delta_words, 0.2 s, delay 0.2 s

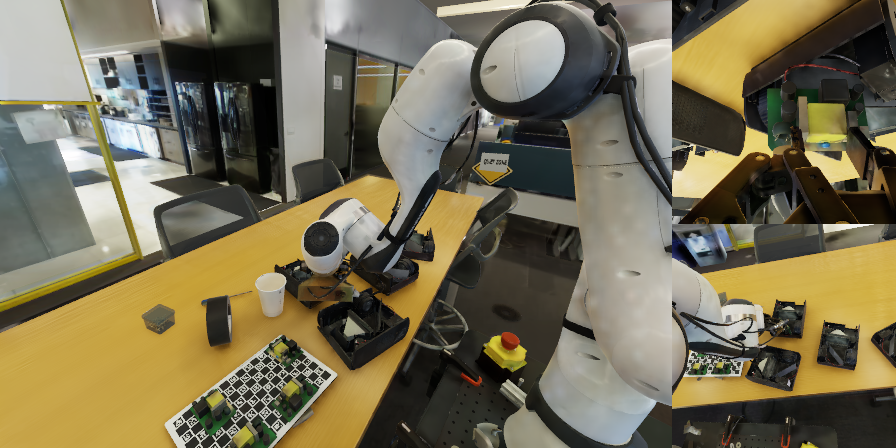R -16 491 698, 1 72 69, -100 0 1, 34. Camera 603, 2 42 91, 100 -4 0

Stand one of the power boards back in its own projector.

R left 9 down 13 away 7 tipaway 1 cw 2 tipleft 1 close 34
